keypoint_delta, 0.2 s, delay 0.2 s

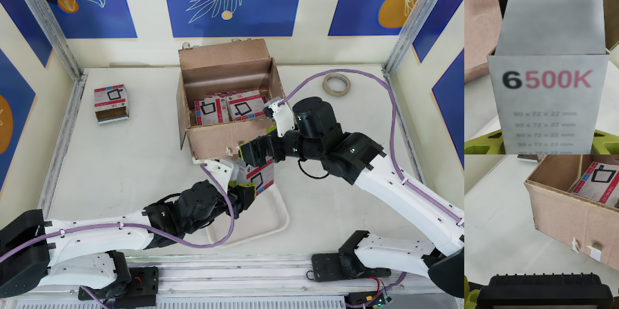R 54 666 430, -70 56 45, 68 32 66, 93. L 28 749 357, 69 35 64, 73 -37 -58, 37. Camera 942, -1 86 51, 100 1 0

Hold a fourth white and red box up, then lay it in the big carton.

R508474514502513482507521487 L496500501493508503509495492
